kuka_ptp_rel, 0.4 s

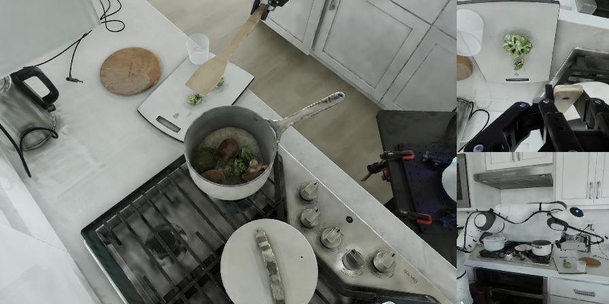R joints -17 33 -33 -69 55 87 -105, 642 -309 209, 35 52 -78, -82 57 1, 24. Camera 716 376 774, 0 -46 -89, -100 -1 0

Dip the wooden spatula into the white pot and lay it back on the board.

PTP_REL {A1 -1.60, A2 3.24, A3 1.64, A4 -1.30, A5 1.75, A6 2.08, A7 -3.74}
GRIP(0.0)
